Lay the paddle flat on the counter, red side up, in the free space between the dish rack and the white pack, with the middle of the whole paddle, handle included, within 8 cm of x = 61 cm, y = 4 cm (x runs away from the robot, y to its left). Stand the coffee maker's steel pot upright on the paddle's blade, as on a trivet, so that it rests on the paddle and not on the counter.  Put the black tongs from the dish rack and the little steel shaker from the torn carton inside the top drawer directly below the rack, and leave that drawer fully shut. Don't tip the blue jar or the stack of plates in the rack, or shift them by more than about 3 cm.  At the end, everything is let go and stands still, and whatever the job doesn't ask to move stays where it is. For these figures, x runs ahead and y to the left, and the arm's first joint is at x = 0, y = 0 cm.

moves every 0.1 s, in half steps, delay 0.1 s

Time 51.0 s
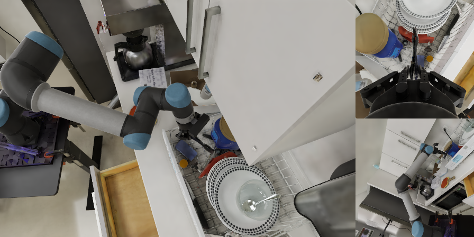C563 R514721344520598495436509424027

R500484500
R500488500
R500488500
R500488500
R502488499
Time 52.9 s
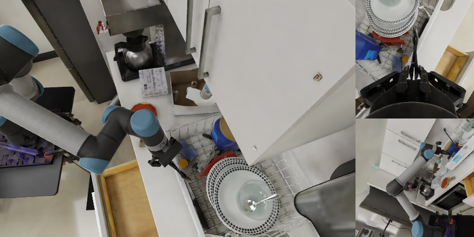C563 R485719312520597489432506427027

R315520399493508505490
R335522425493506505490
R369520450495506504490
R418514473
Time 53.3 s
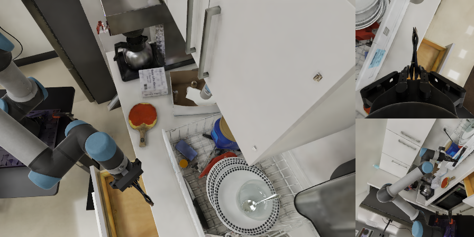C563 R453723295516597485429501430027

R463508489
R490504498
hold
hold
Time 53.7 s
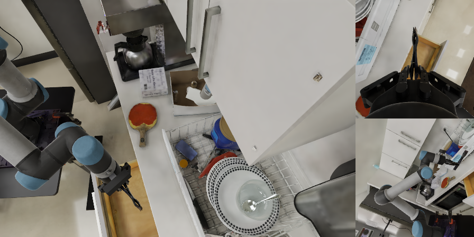C563 R446724292515597484428500431027

hold
R501518493
R507560475
R511622454
R509680442
R497716441
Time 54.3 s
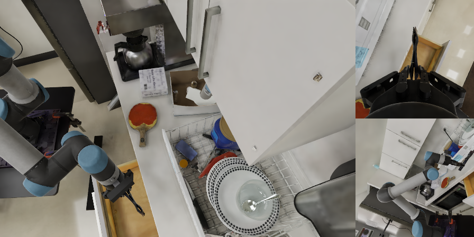C563 R447737287516597483428500431027

R482732447
R468730459
R460708476
R459666489
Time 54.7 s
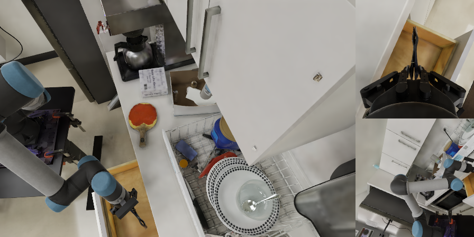C563 R444777277516597483428500431027

R469606498
R484550502
R494516502
R497506503
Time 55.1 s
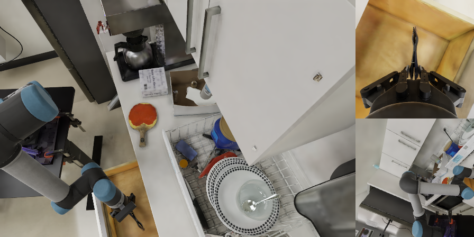C563 R440795276516597483428500431027

R497506503
R499504503
hold
hold
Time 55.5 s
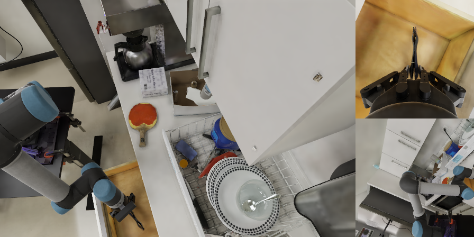C563 R439795277515597484428500431027

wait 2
R500512500
R500524500
R502532499
R502530499
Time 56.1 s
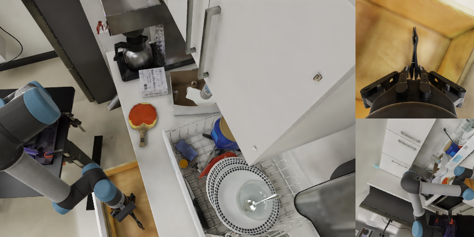C563 R439798277515598484428500431027

R502526499
R500518500
R502514499
R502514499
